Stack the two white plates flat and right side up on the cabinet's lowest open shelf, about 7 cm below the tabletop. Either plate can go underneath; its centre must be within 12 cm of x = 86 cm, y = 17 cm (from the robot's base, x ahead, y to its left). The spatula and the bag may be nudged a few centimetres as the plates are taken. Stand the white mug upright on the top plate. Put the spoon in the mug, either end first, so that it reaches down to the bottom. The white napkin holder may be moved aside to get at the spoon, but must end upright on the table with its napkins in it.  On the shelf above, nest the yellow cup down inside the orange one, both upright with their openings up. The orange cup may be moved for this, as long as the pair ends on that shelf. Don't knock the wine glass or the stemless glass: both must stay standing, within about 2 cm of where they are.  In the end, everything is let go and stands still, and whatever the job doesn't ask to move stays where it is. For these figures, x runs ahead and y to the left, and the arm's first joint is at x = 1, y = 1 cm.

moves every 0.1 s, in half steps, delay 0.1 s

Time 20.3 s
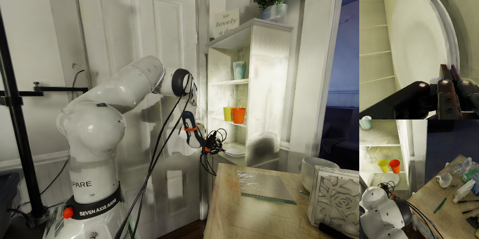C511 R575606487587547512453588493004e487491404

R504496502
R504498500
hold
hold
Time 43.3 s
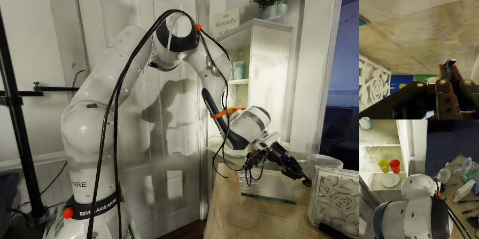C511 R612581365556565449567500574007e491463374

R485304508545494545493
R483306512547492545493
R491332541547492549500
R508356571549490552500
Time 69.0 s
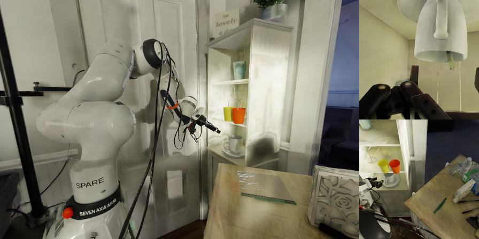C511 R562564487586551493507502600070e460467404

R481338456497536475510
R504350466498532482513
R515360477498528486506
R513390487497522492508
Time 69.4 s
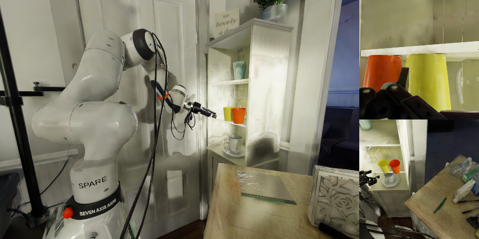C511 R560540484591538481521499598083e453461401

R509416493494518495500
R499456494494512501500
R495488493493508505500
R491508493493506507500
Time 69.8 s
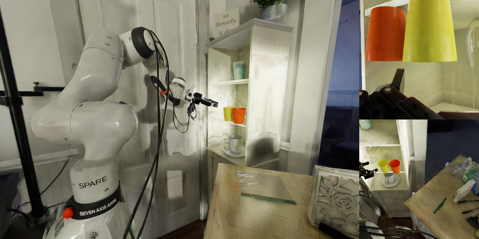C511 R563525484591532475527496596089e453460400

R491516491493506507500
R491516493493506507500
R491516493493504509500
R492514497495502508500
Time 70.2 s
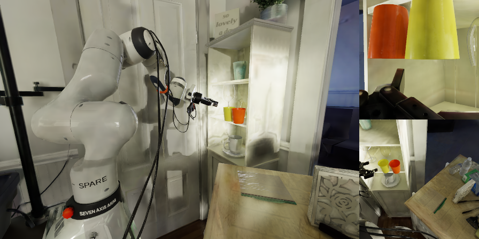C511 R563525483591533473529498596089e453460400

R496508500
R500504500
hold
hold
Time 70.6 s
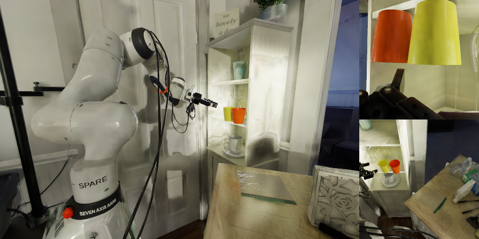C511 R562527483590534472529500596089e453461400

hold
hold
R521506494500508500500
R540512488500514500500
R562516483500514500500
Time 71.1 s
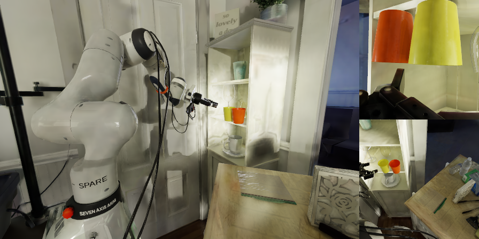C511 R562527482589535471531500595089e453462401

R574518484500512498500
R566516485500510498500
R558512488
R547508493
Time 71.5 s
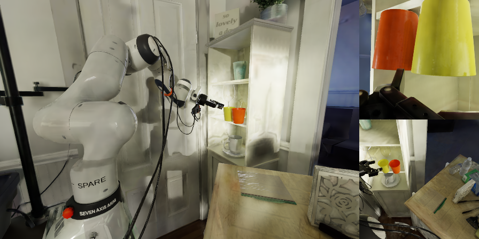C511 R571529478587534464538501593089e457466404

R539506496
R534504498
R526504501
R524506503
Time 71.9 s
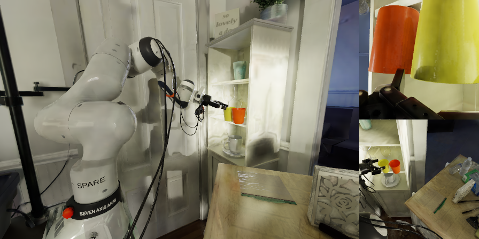C511 R576530476586533462540501592089e459468405

R524508503504494502500
R524508501504494502500
R526508499504494502500
R528510497502494502500
